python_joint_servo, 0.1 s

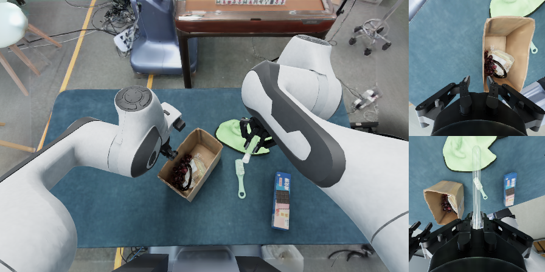R joints 14 4 -9 -116 13 99 -18, 469 -153 270, -35 18 -92, -44 -90 -1, 19. L joints 1 -6 -16 -138 -1 132 -22, 463 134 210, 0 1 -100, -59 -81 -1, 45. Camera 251 -8 869, 38 1 -92, 3 -100 0
right.servo_j([0.245, 0.067, -0.148, -2.021, 0.230, 1.731, -0.313])
right.gripper.move(0.019)
left.servo_j([0.019, -0.100, -0.271, -2.412, -0.025, 2.310, -0.386])
left.gripper.move(0.045)

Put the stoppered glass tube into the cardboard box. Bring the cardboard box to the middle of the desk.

right.servo_j([0.276, 0.052, -0.116, -2.031, 0.256, 1.734, -0.239])
right.gripper.move(0.000)
left.servo_j([0.042, -0.179, -0.230, -2.457, -0.054, 2.281, -0.301])
left.gripper.move(0.058)
